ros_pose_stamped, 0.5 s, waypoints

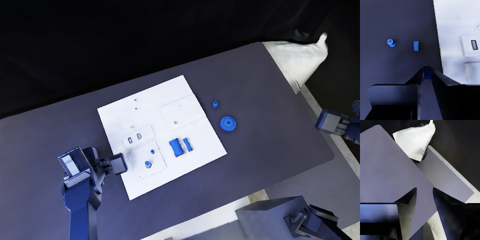R 228 -442 188, 44 -37 -82, -64 -77 0, 28. L 401 303 50, 50 -1 -87, 0 -100 1, 10. Camera 172 98 799, 36 -13 -92, -35 -94 0
right_pose: {position: {x: 0.2283, y: -0.4419, z: 0.1883}, orientation: {x: 0.896, y: -0.326, z: 0.284, w: 0.102}}
right_gripper: {position: 0.0277}
left_pose: {position: {x: 0.4010, y: 0.3030, z: 0.0502}, orientation: {x: 0.966, y: 0.003, z: 0.257, w: 0.004}}
left_gripper: {position: 0.0102}

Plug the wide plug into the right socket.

right_pose: {position: {x: 0.2284, y: -0.4420, z: 0.1883}, orientation: {x: 0.896, y: -0.326, z: 0.284, w: 0.102}}
right_gripper: {position: 0.0282}
left_pose: {position: {x: 0.4683, y: 0.1501, z: 0.0546}, orientation: {x: 0.966, y: 0.040, z: 0.256, w: -0.001}}
left_gripper: {position: 0.0075}
